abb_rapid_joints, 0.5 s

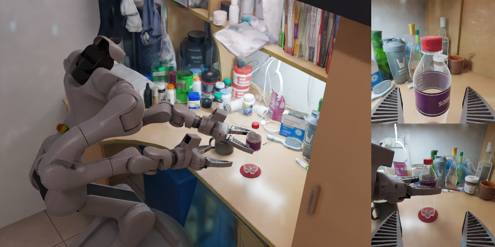R joints -128 4 8 -164 4 -17 5, 337 -265 195, 93 -2 -37, -1 -100 2, 119. L joints 49 -2 39 -112 4 41 -10, 534 -245 164, 66 -69 -30, -72 -69 0, 119. Camera -542 -1263 1256, 48 67 -56, 81 -58 0
T_ROB_R: MoveAbsJ [-128.5,4.1,8.0,-163.7,4.1,-16.7,5.3], vmax, fine, tool0;
T_ROB_R: g_MoveTo 119.1;
T_ROB_L: MoveAbsJ [48.9,-1.8,38.6,-111.6,4.0,40.9,-9.7], vmax, fine, tool0;
T_ROB_L: g_MoveTo 118.6;

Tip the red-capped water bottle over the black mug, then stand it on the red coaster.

T_ROB_L: MoveAbsJ [53.8,2.8,37.6,-127.3,4.4,50.4,-11.5], vmax, fine, tool0;
T_ROB_L: g_MoveTo 119.7;
